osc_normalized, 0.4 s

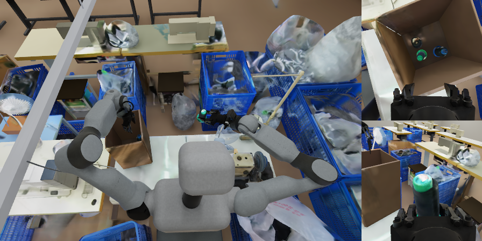R 504 -89 452, 52 72 -46, 84 -53 11, 46. L 442 322 435, 4 -4 -100, 98 -18 5, 65. Camera -141 22 1421, 53 1 -85, -2 -100 -3

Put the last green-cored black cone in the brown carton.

[-0.093, 0.284, 0.037, -0.002, -0.007, 0.105, 0.98, -0.028, -0.138, 0.141, 0.005, -0.050, 0.068, -0.49]
